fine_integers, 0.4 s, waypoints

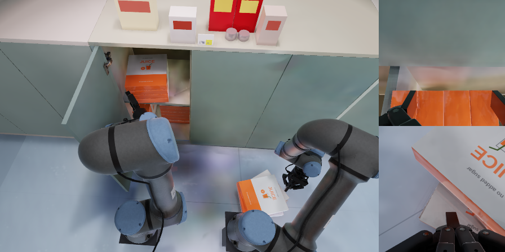R 267 -539 172, -44 25 -86, 49 87 0, 0. L 569 360 572, 80 60 2, -2 0 100, 88. Camera -111 7 1454, 51 3 -86, 7 -100 0
26664,-53905,17201,-6665,-25378,-1867,19,56942,36020,57177,8052,16530,16699,8759

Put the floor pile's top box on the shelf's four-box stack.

26655,-53900,17194,-6661,-25369,-1868,3,56918,36576,56459,8110,16887,16831,8760
